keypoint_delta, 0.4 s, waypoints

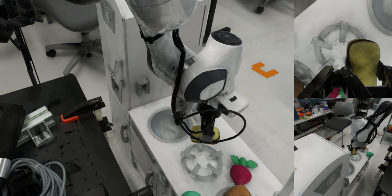R 174 669 500, 0 100 -1, 14 1 99, 41. Camera 770, 0 71 70, 100 0 0

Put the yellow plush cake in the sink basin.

R438505579516500540484500459
